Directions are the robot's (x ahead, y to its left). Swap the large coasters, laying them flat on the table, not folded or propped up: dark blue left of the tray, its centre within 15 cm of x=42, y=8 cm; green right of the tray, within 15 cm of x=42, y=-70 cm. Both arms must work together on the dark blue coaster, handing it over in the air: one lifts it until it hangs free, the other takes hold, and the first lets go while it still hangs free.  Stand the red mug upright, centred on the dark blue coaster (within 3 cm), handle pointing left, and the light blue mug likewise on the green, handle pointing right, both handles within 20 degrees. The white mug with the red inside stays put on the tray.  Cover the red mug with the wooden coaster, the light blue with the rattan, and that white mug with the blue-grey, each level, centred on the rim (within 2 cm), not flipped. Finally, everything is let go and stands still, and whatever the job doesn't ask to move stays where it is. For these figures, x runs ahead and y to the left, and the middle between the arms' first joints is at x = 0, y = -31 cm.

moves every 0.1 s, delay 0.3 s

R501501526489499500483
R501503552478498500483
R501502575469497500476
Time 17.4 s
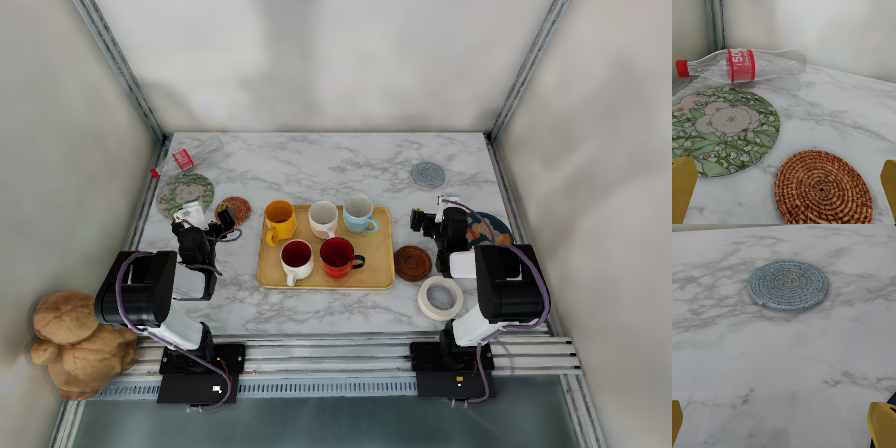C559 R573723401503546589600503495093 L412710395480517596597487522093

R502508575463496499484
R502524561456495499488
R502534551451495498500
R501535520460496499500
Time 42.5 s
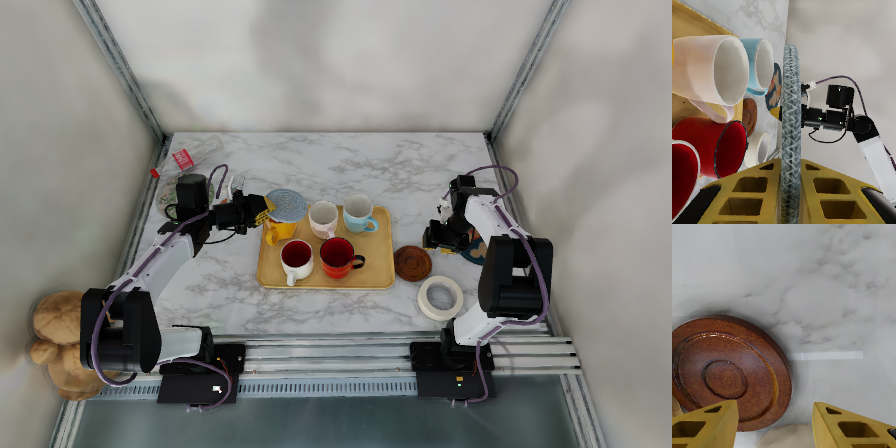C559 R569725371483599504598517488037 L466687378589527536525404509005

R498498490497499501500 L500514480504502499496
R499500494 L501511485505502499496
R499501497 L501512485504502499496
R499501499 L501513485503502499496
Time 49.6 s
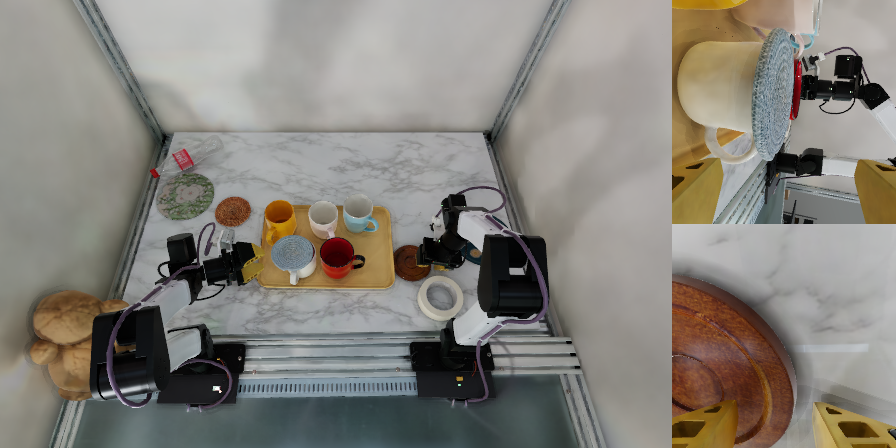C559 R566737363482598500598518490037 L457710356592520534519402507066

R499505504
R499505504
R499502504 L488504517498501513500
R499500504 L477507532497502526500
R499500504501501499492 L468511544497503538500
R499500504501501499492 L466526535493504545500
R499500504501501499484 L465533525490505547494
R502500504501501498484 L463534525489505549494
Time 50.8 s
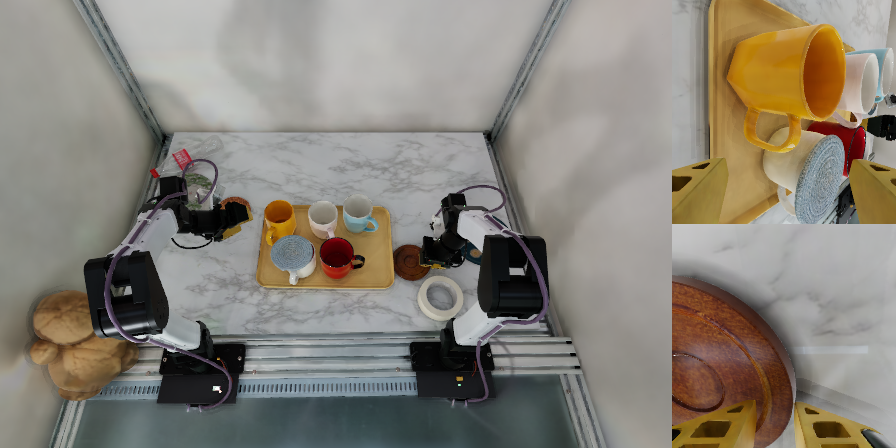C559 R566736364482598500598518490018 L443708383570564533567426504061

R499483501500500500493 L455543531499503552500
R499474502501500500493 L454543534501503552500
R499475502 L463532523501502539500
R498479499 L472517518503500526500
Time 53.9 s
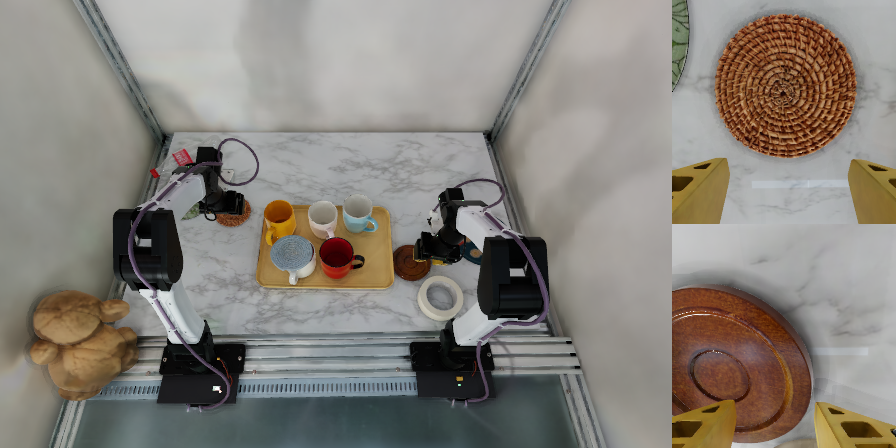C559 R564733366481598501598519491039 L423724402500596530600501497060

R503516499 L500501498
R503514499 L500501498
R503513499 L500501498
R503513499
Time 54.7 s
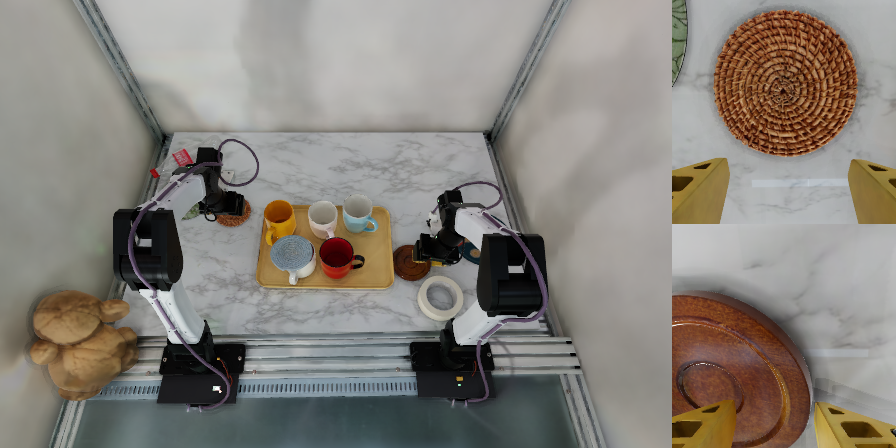C559 R564736366481598501598519492039 L423725401500596529600501497060

R502505499
R502505499
R502505499
R502505499
R502505499
R502505499
R502505499
R502505499
R502503499 L500510505496500500500
R502501499 L500522510492500500500
R502501499500499499492 L500528512490500500500
R502501500500499499492 L500530511490500500500
R502501500500499499484 L500522504493500500500
R502501499500500499484 L500514503496500500500
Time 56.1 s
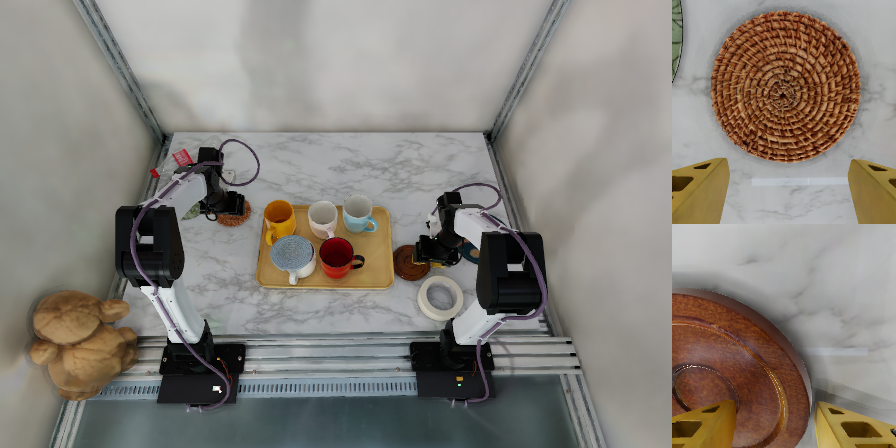C559 R564737365481598500598519492038 L423728403500596527600501497060

R501502499499500499484 L500510502
R498503498499500501486 L500511502
R500503500499500502487 L500512502
R502502501498500503489 L500514502
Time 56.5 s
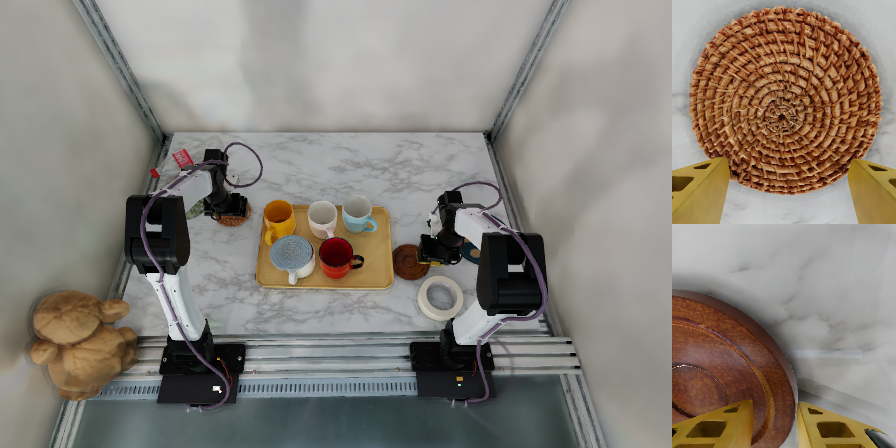C559 R566736366484599501598516493020 L423734404500598522600501497060

R505502503498500503494 L500514502
R508502505498500502494 L500515502
R510501506498500502494 L500514500
R512500506 L500513499
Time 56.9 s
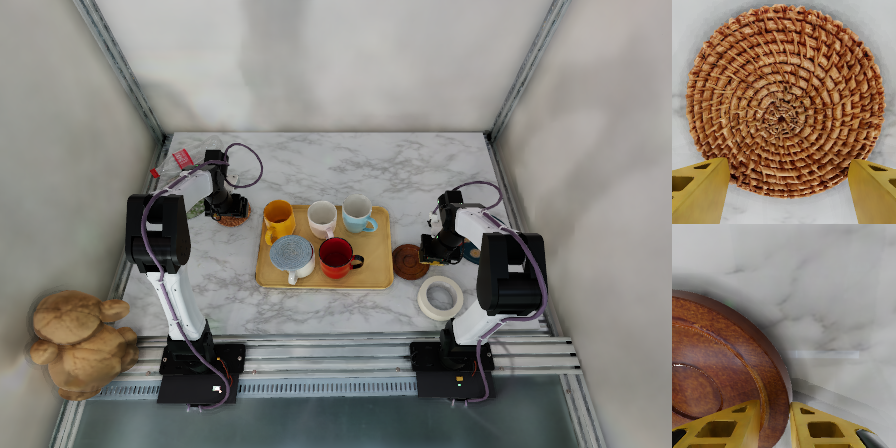C559 R566736366484599501599516494015 L423735405500598521600501497060

R510496503 L500513498497500500500
R508491500 L500513497496500500500
R505484498 L500513497496500500500
R505476498 L500511497497500500500
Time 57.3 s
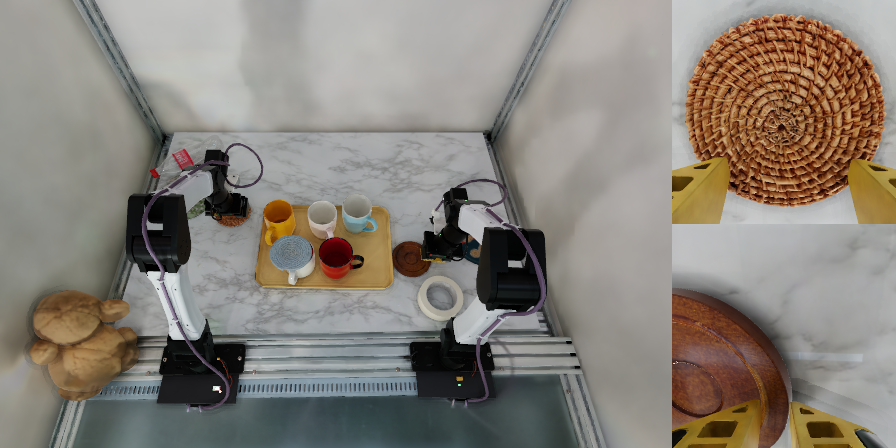C559 R568736369482598502598518494014 L423735405500597522600501497060

R505479499 L500505499
R505483498 L500504499
R504487496 L500504499
R504488497 L500504499
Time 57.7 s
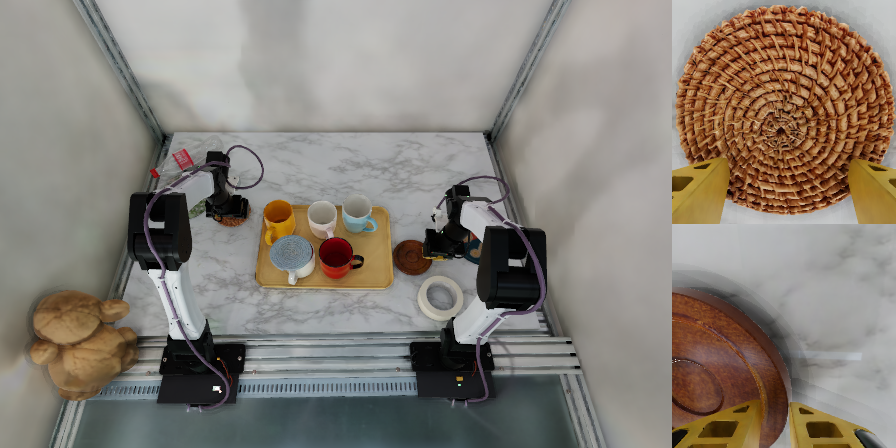C559 R568734369481598501598519495014 L423737405500598521600501497059

R504488498 L500504499
R504488499 L500504499
R504489500 L500504499
R503492500 L500504499
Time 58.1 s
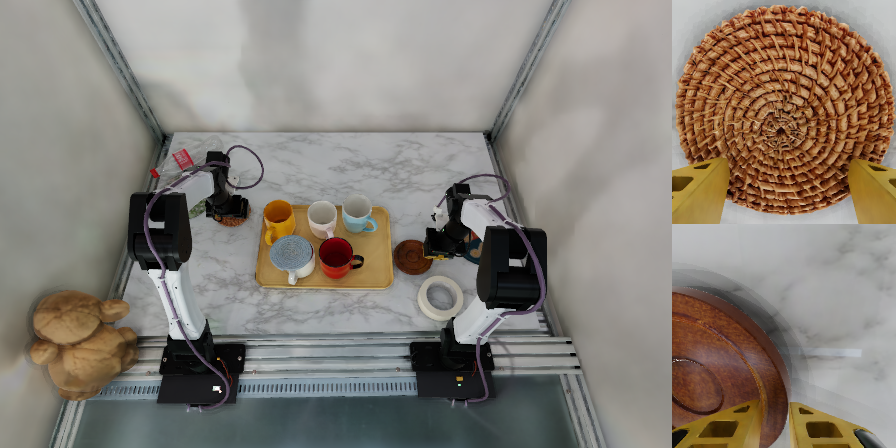C559 R568733369481598499598519495014 L423737405500598521600501497059

R501495500 L500504499
L500504499
L500504499
L500504499
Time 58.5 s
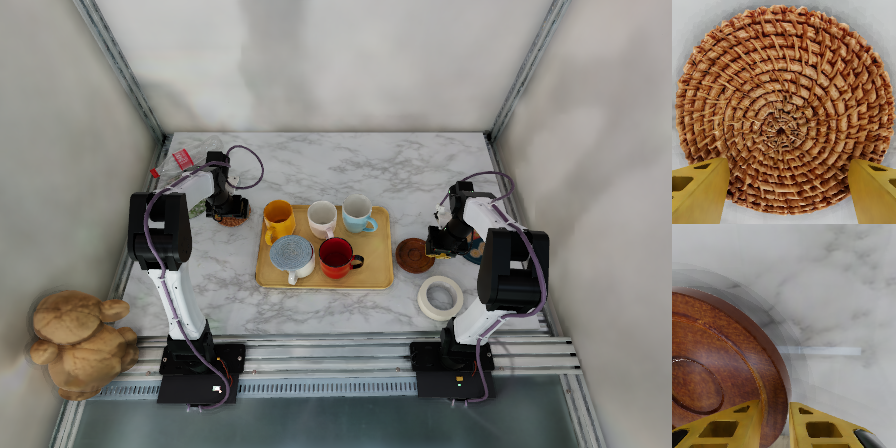C559 R569731369482598499598518494014 L423737405500598521600501497059

L500504499
R489481502501496500490 L503505506499501500500
R479463502501491500490 L507507513500502500500
R470447502501488500490 L511509518501503500500
R465443498499486500490 L513511517501503500500
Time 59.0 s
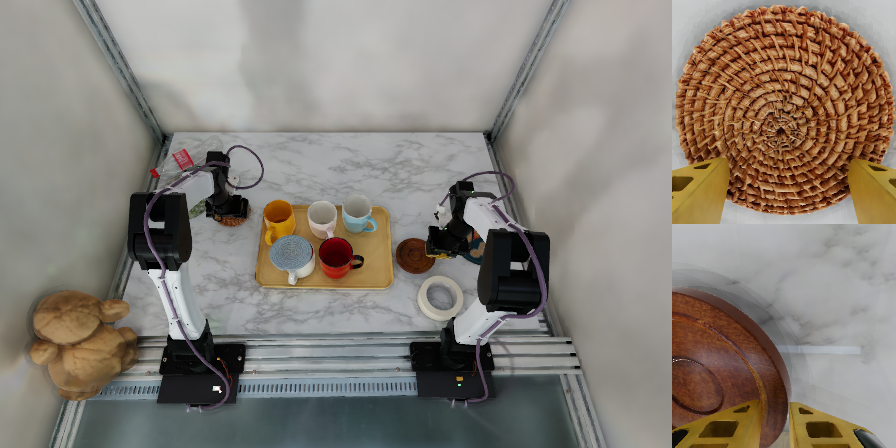C559 R569730368482598499598518493014 L423737405500598521600501497059

R463447491496486500490 L515511515500504500500
R463452487493486500490 L516511514499504500500
R455465487493486499490 L517511512499504500500
R449477488492487499490 L517510511498504500500
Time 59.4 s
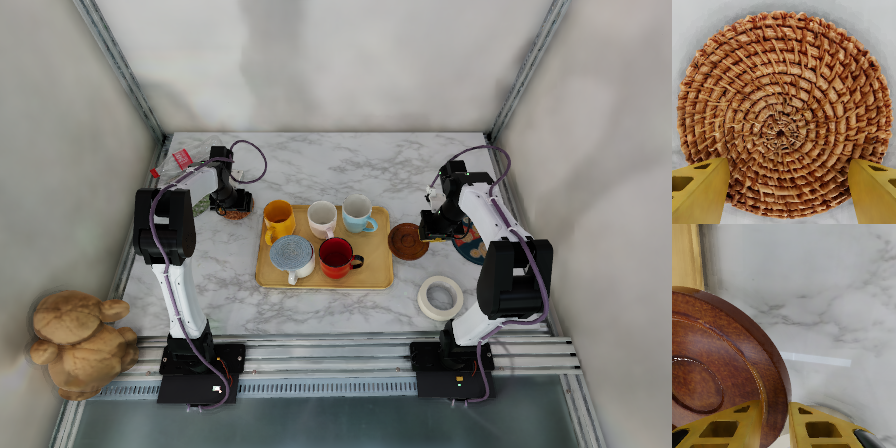C559 R561713373482598504598517508013 L426737412501597525600500495059

R442497490490487498490 L524510514499505500500
R439509494490489497490 L531510519500507500500
R438518498492491497490 L538510519500508500500
R437521501494491498490 L541510518501509500500
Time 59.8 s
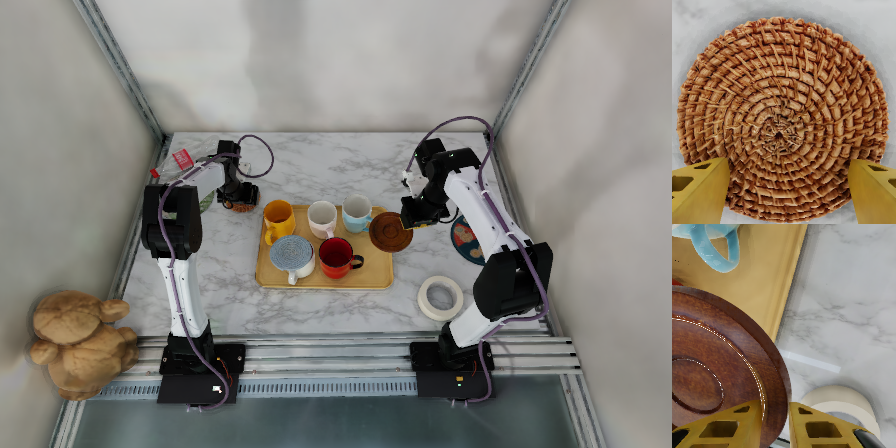C559 R545697372481598502595518527013 L430737420502596529600500492059

R438525503496492498490 L543510514501509500500
R437528505497491498490 L543510511501509500500
R456524506497495499490 L544510510502509500500
R474519507 L545509509503509500500
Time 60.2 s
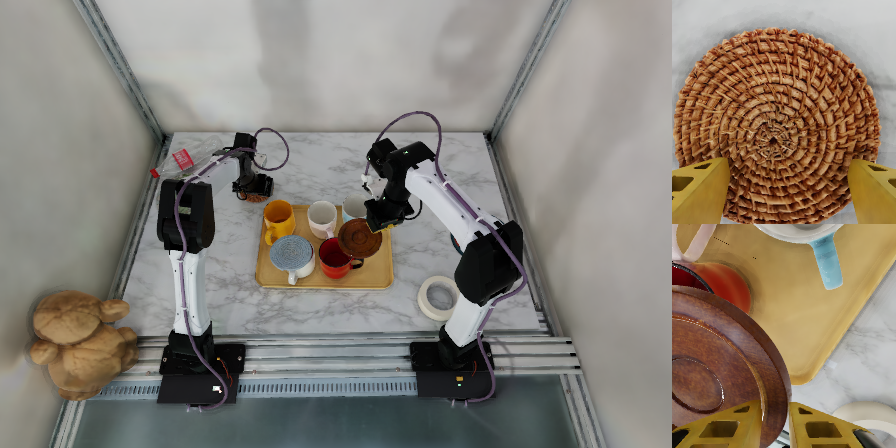C559 R525699370483598494589518541013 L441737429506594535599500484059

R489513508500503500490 L546508507504509499500
R492510508500504500490 L547508506504509499500
R492511508500503500490 L548509505504509499500
R493511508500503500490 L549508505505509498500
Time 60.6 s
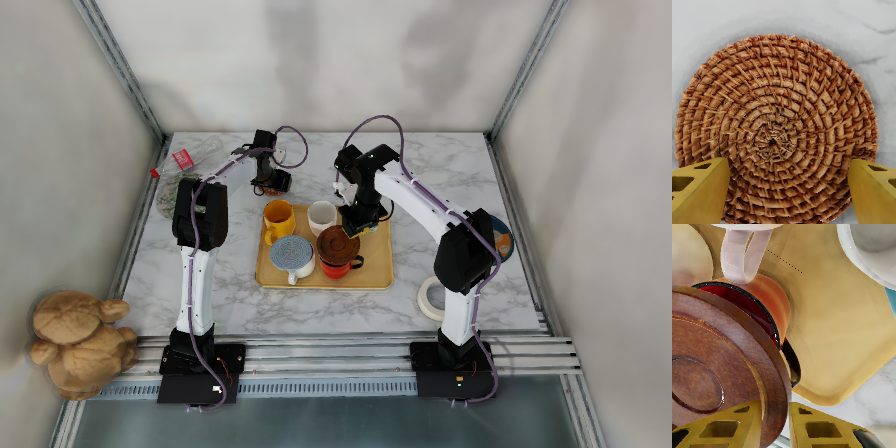C559 R514703369486598490585518549013 L455737436510591541597500475059

R494511507 L548507503505509498500
R495509506 L547506501505509498500
R497505503 L542506500504508498500
R498501501 L537505499503507498500
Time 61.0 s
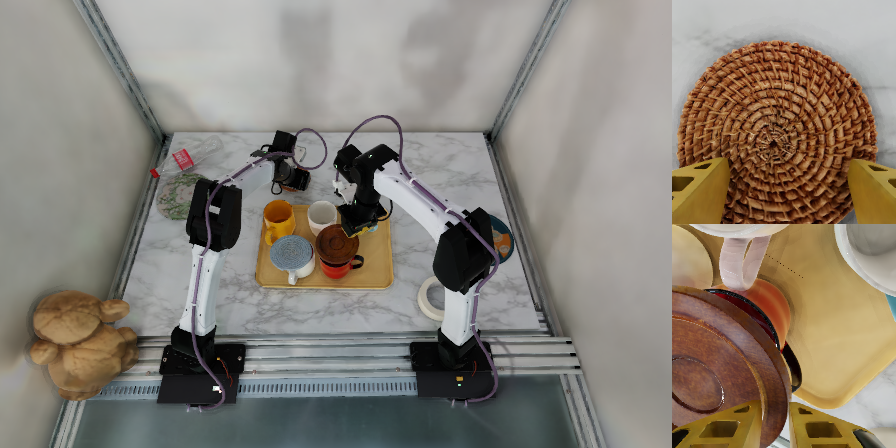C559 R513704370485598490586518547013 L470737440517586547594500466059

L534505499503506499500
L533505499503506498500
L533507498503506498500
L534507498504506498500
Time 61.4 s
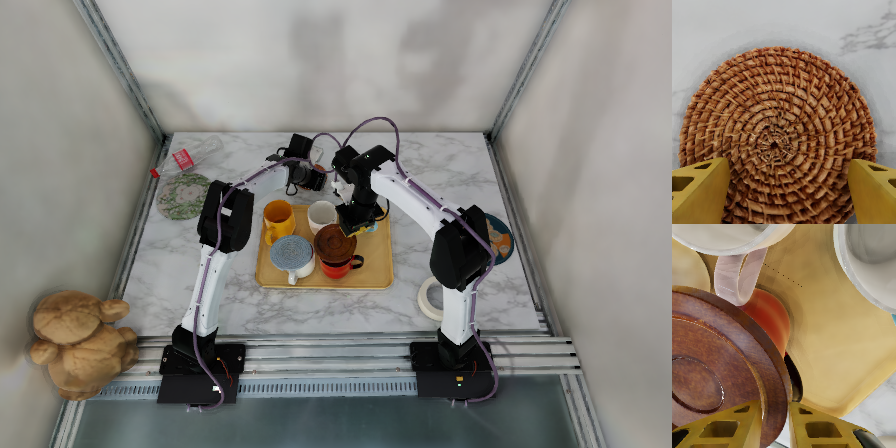C559 R512706372485598490587518546013 L483736441523582552592500460059

L534506498504506498500
L534506498504506498500
L524505497502505499500
L514504496500504501500
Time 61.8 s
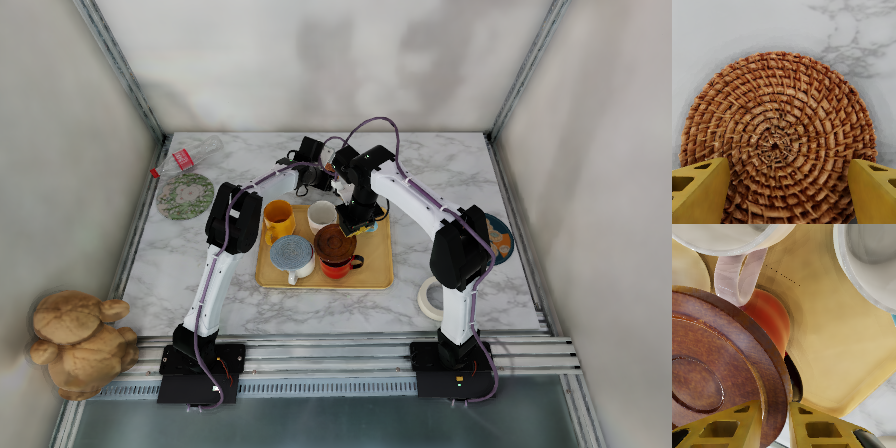C559 R512706372485598490587518546013 L492736442528578556589500455059

L505490496498502502500
L503475496498502502500
L502460495498502502500
L503446497
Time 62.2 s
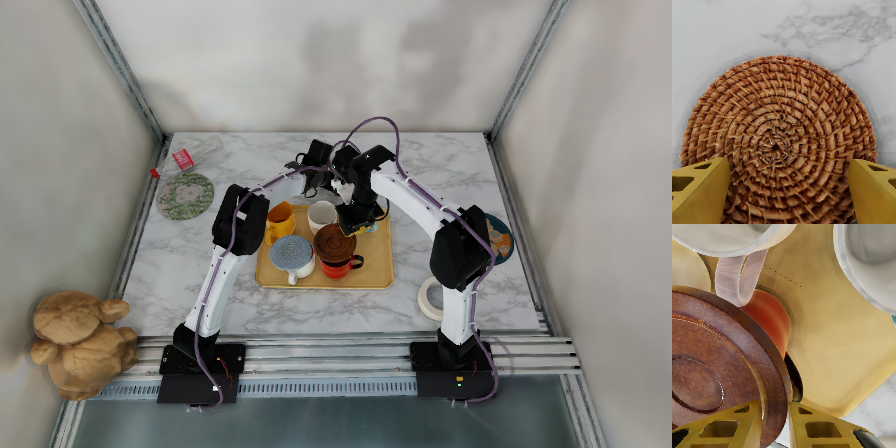C559 R512706372485598490587518546013 L499736443532575558588500452059

L504449500
L505457500503502499500
L503467498503502499500
L504469498503502499500
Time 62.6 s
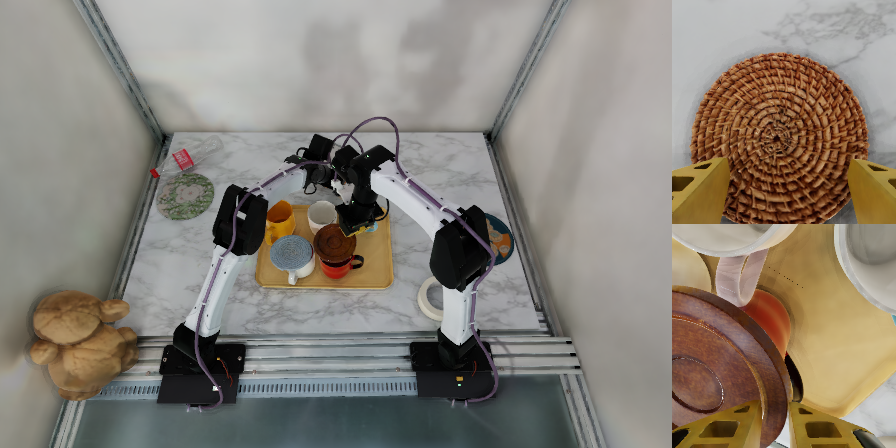C559 R512706372485598490587518546013 L499732442530578555588500452059

L505467501504502498500
L506466502505502498500
L506466503505501497500
L505469503505501497500
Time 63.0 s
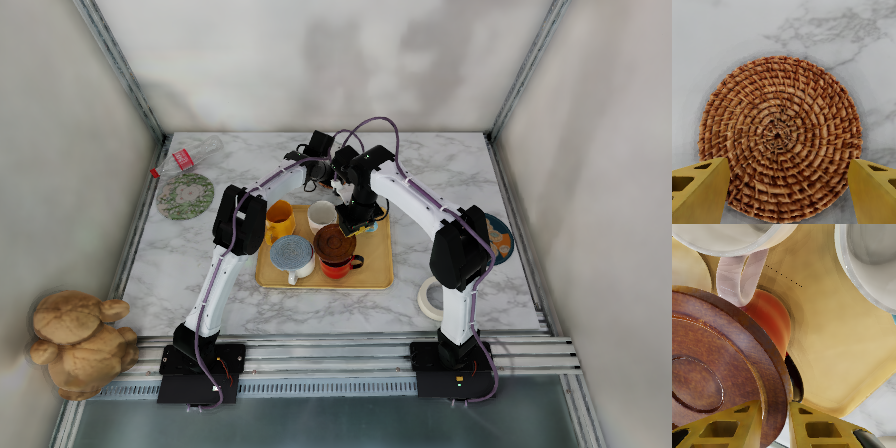C559 R512706372485598490587518546013 L498731441529580553588500452059

L503473502504501497500
L502478503504500498500
L501486503503500498500
L501497501
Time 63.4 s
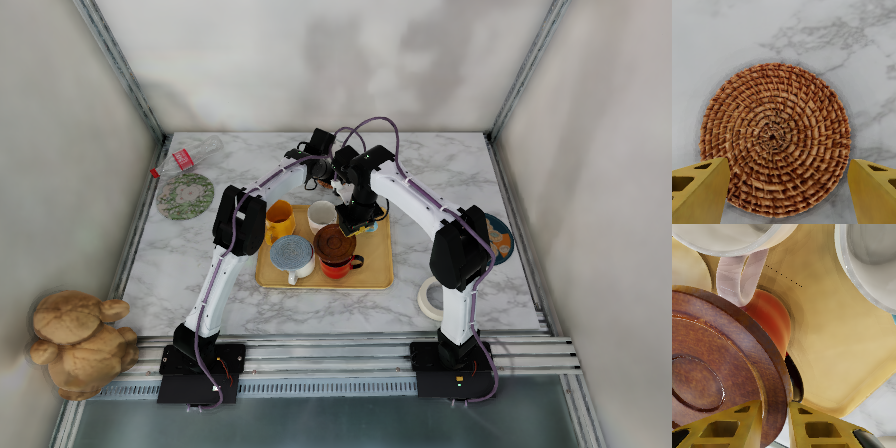C559 R512706372485598490587518546013 L499728441530579554587501451059

L500504500
L500506500
L500506500
L500506500
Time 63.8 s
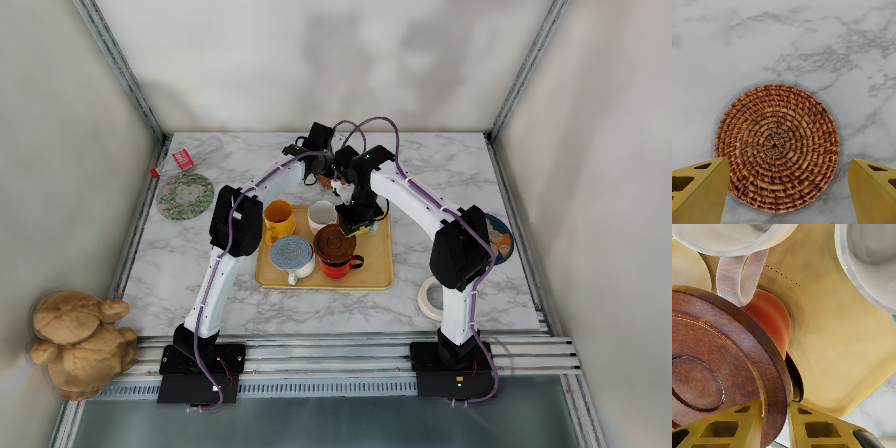C559 R512706372485598490587518546013 L500722442531576556587501451059

L500506500
L500506500
L500506500
L500506500
L500505500
L500503500
L500502500
hold
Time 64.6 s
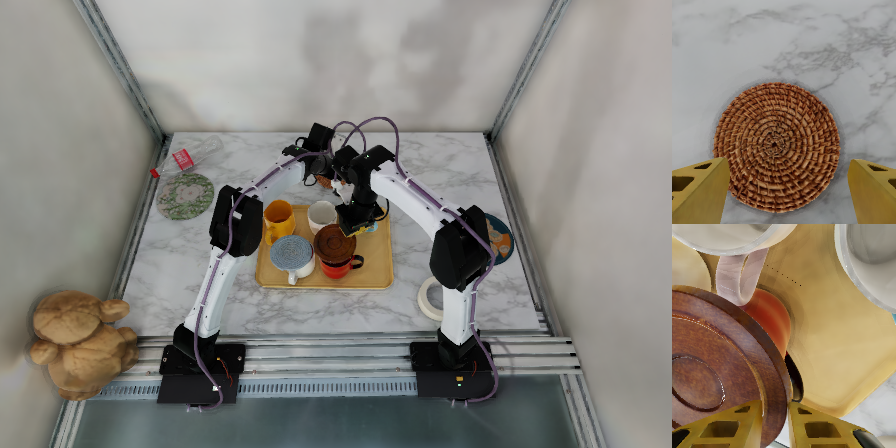C559 R512706372485598490587518546013 L500722442531577556587501451059

hold
hold
hold
R501506501
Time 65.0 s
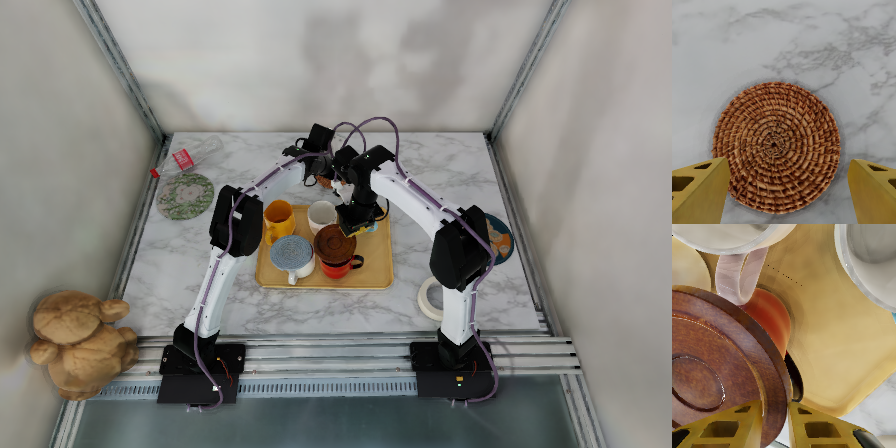C559 R512706371485598490587518546013 L500723442531576556587501451059

R502512501
R503517501
R503522502
R501519504
R499515507503500503490
R499512508504500503490
R499511507503500503490
R500508507503500502490
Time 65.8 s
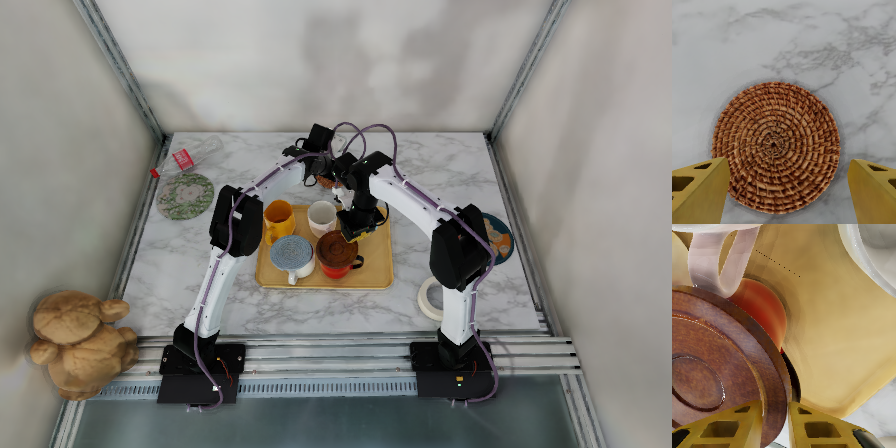C559 R513710370488598487588517545013 L500723442531576556587500451059

R501507506503501502490
R501507506503501501514
R502506506503501501500
R502505506503501501511
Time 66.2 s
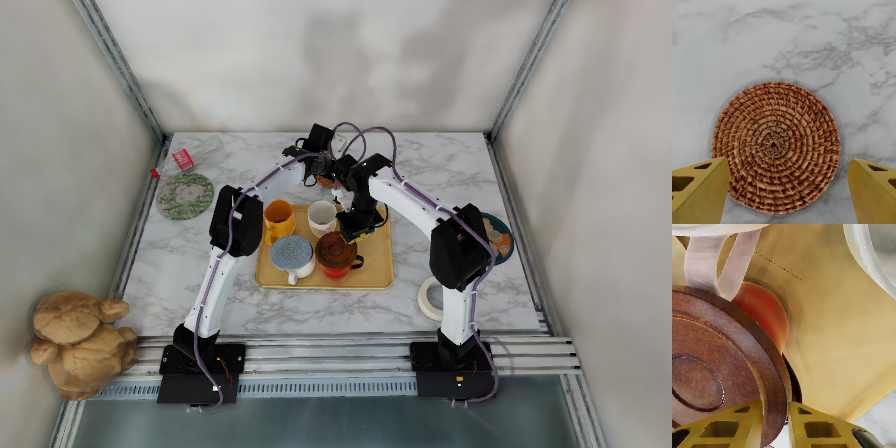C559 R513712370487598487587518546013 L500723442531576556587500451059

R502503506503501501500
R501497505
R500490504
R504483506
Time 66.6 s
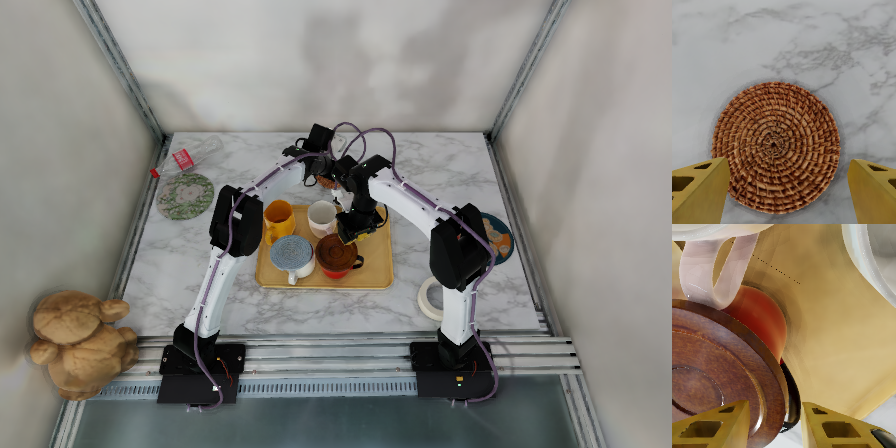C559 R513713370486598488587518546025 L500723442531576556587500451059

R508477508
R515470510
R522467509
R519474503
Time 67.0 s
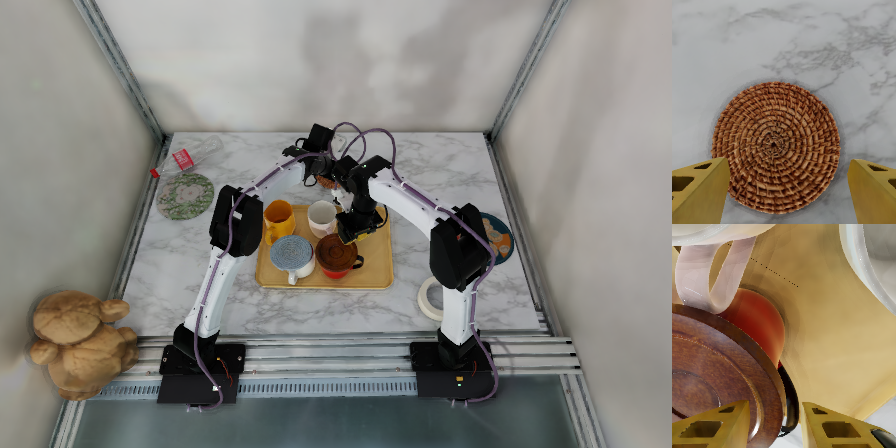C559 R512713371486598489587517546025 L500723442531576556587500451059

R514483498
R508490493498498499500
R505491493
R504491495
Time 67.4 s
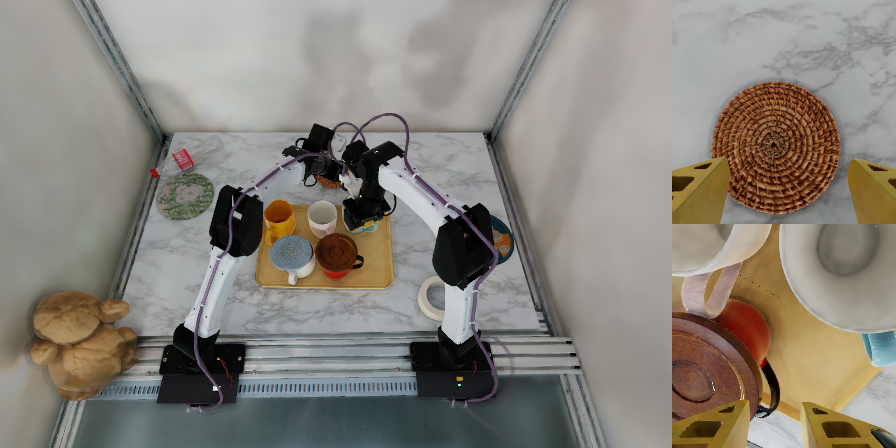C559 R516706376484598492588518544025 L500723442531576556587500451059

R504491495
R503492497
R502493498
R501494499
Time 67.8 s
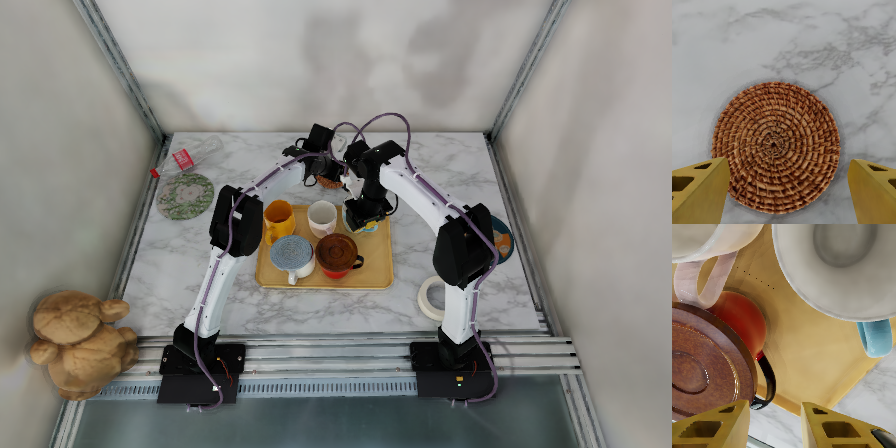C559 R518706375486598490588517545025 L500723442531576556587500451059

R500495500
R499497500
hold
hold
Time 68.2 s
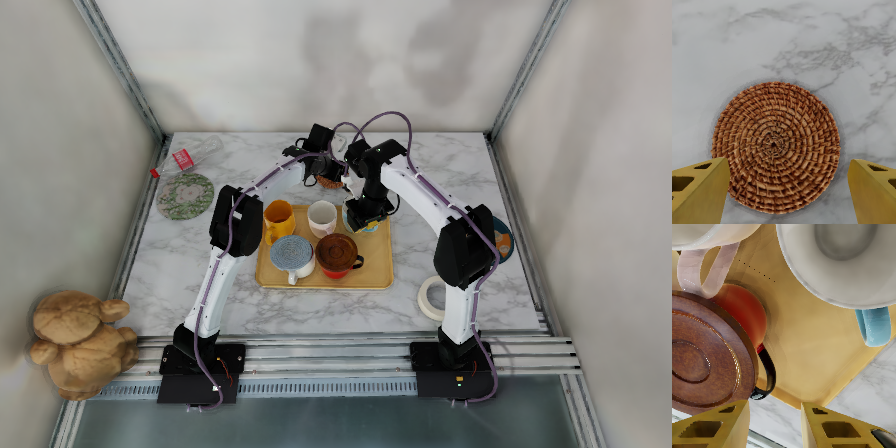C559 R518704374486598490587517546025 L500723442531576556587500451059

hold
R499492526502508509500
R498482552504515517500
R497480575505521523500
R493490583502523526500
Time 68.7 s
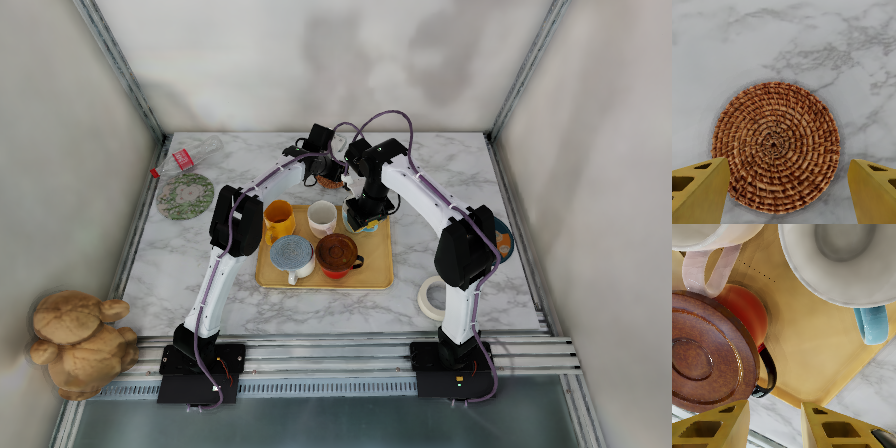C559 R518703375485598491587518546025 L500723442531576556587500451059

R487509582496522525500
R484517584493522525500
R483531582492524524500
R484545575490526524500
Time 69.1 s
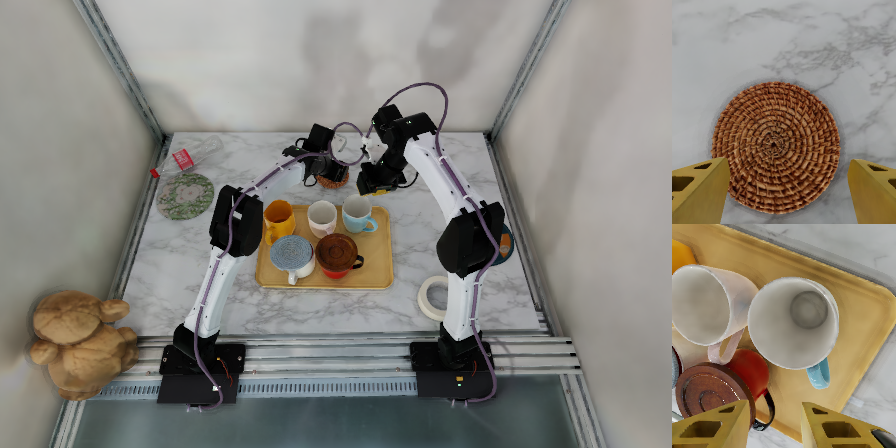C559 R522692396465593505590532530025 L500723442531576556587500451059

R487552556489523520500
R486551547493519518500
R486546541496516516500
R488548539497515514500
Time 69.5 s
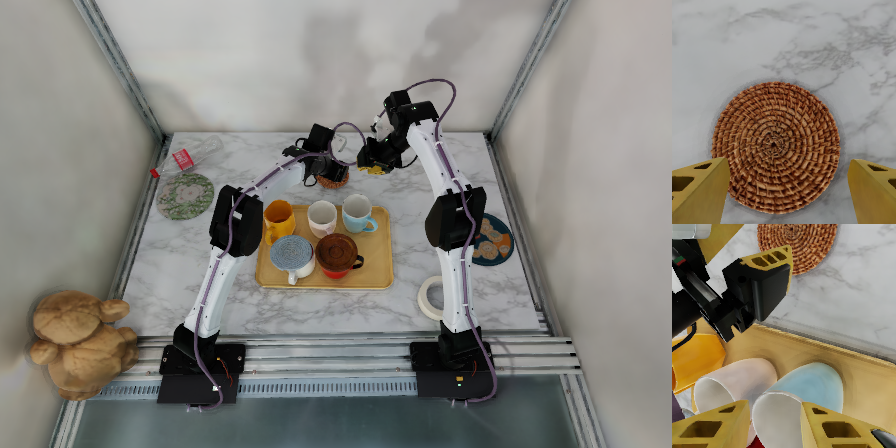C559 R520699419449585510586551506025 L500723442531576556587500451059

R489561547496519516500
R491578554495523518500
R493569544495518515500
R494549531497512511500
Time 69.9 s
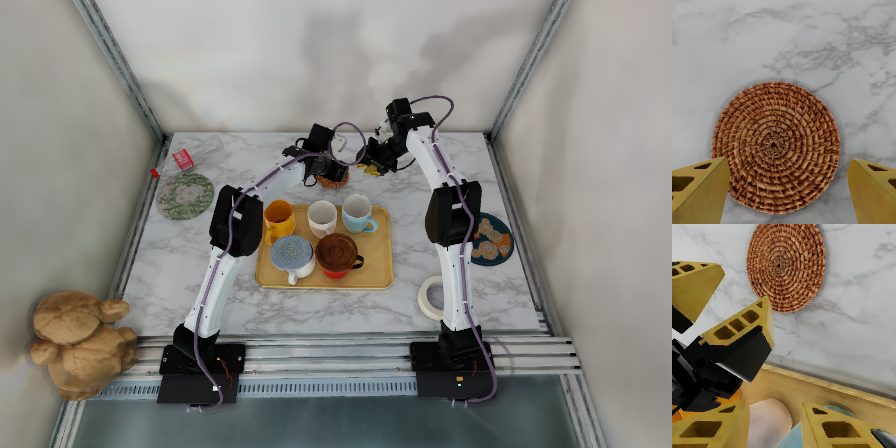C559 R519708428441579516579560490025 L500723442531576556587500451059

R492524520501506508500
R492512514502503506500
R493514509501501505500
R494516506500501504500
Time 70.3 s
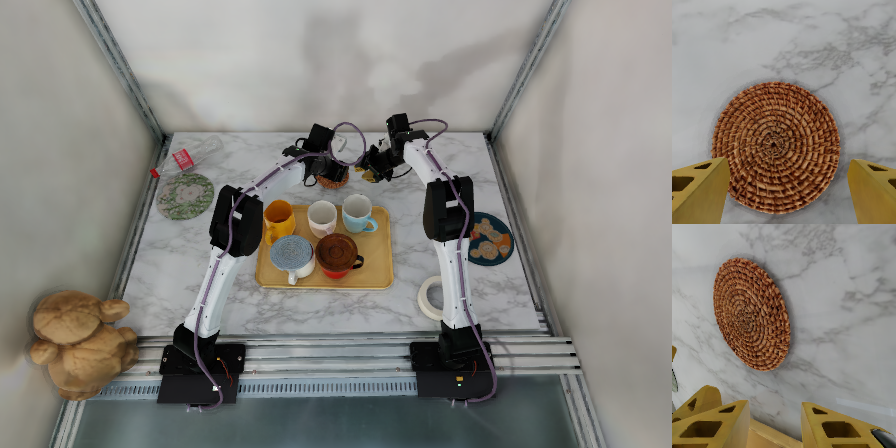C559 R519724437438575521571566474025 L500723442531576556587500451059

R495517505500501503500
R496516504
R498513503
R498507502
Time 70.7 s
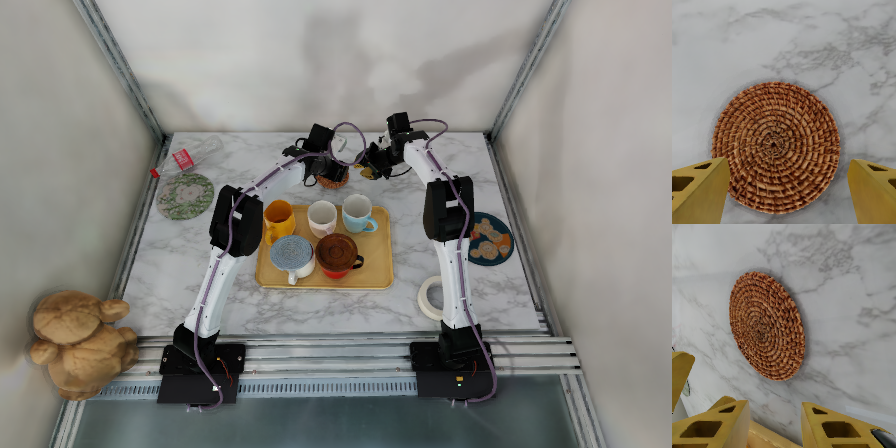C559 R518723439435572524568569474025 L500723442531576556587500451059

hold
hold
hold
hold
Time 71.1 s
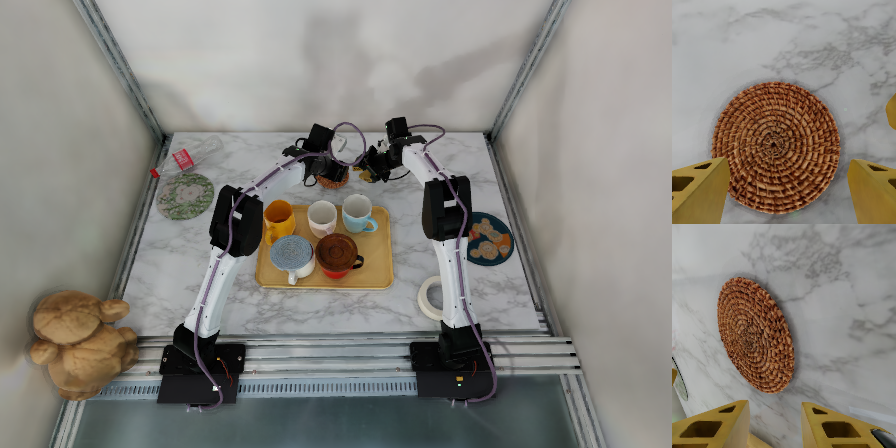C559 R518727440435572524566570473025 L500723442531576556587500451059

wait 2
L488504509499499498492
L476508517498498496492
L468511523497498494484
L459514530496497493484
L459519532497498492484
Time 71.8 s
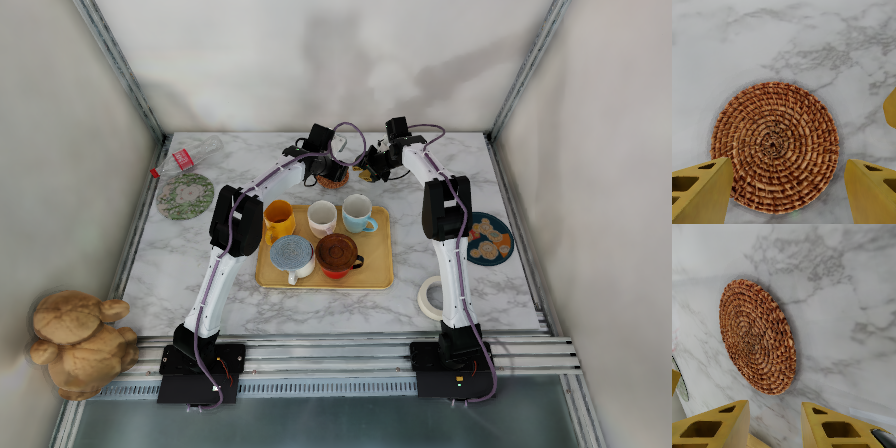C559 R518727440435572524566570473025 L500723442532576556587499450054

L466522530497499492484
R490506500 L485524519498501494484
R481513501 L502522511500503496484
R483518502 L511519506502504497487
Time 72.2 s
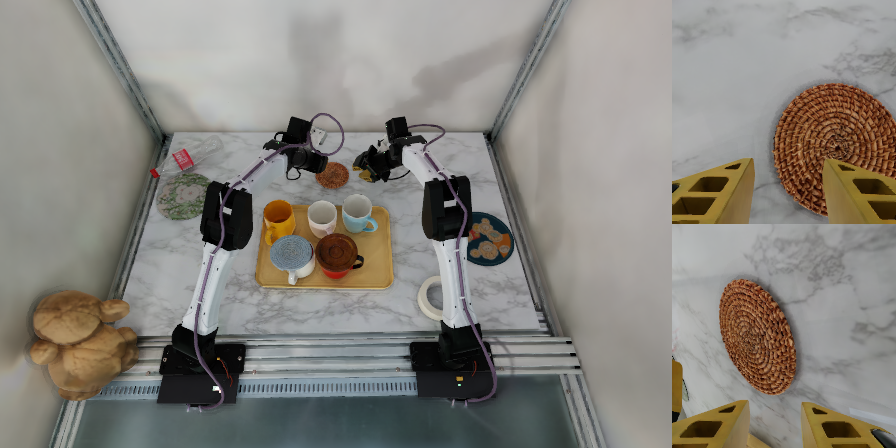C559 R517727440435572524566570473025 L486725450534577554589491456030

R489521504 L515518504503504498490
R499519506 L514519503503503499493
R505515507 L512524500
R506512508 L510525499
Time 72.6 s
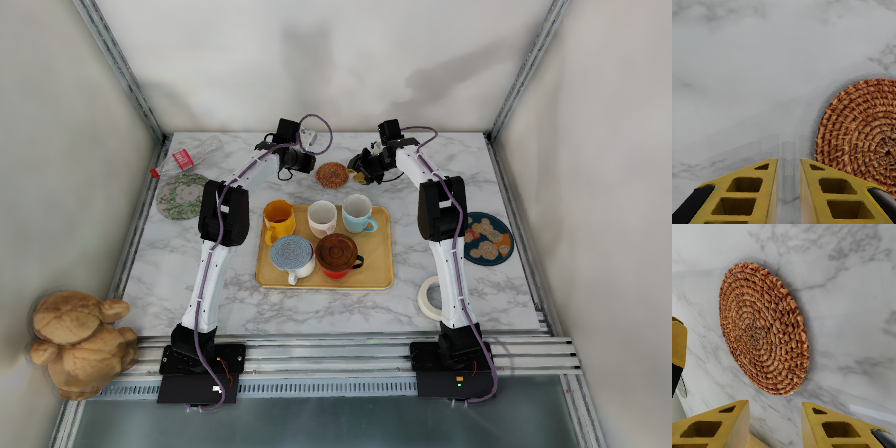C559 R512730438434572522567570474025 L481730453536576553590487457006

R506511508 L508523500
R506510508 L506522500
R506511506 L506521500
R507511506 L506522500
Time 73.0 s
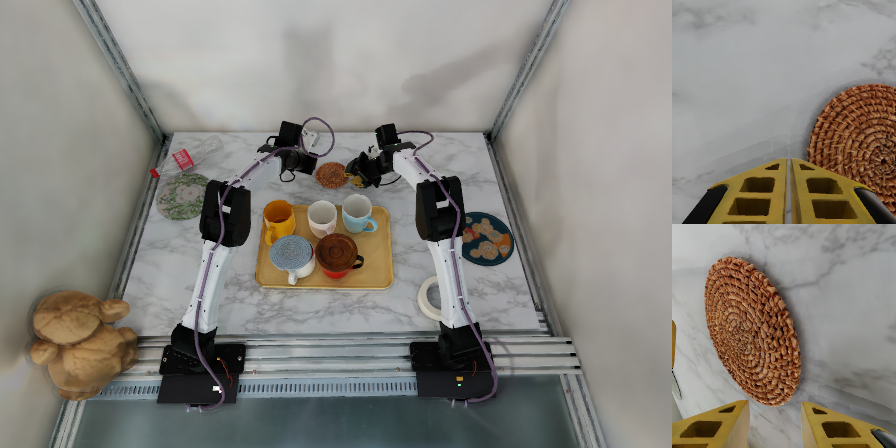C559 R511733438433571522567570474025 L483732453537575555589487456000

R507512506 L506522500
R506511506 L505522499
R506511506 L505522499
R506510506 L505521499
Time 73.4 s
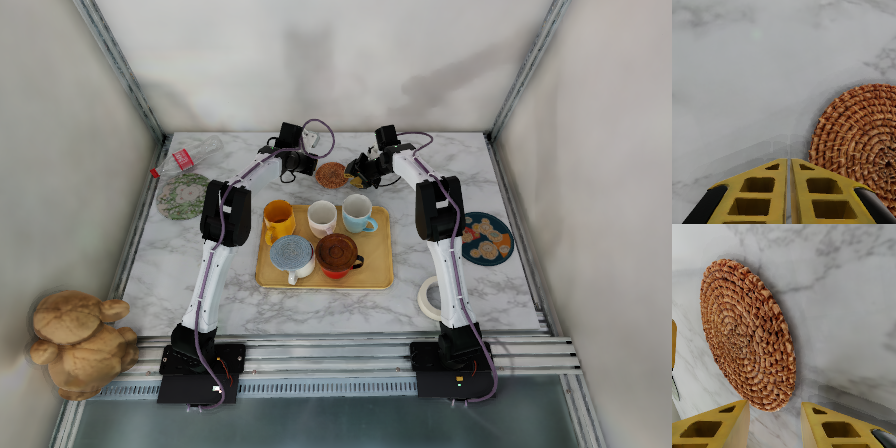C559 R511734439433571522567570474025 L483733453538575555589487456000

R506509506 L506519499
R507508506 L505519499
R506507506 L505519499
R507508506 L505519499
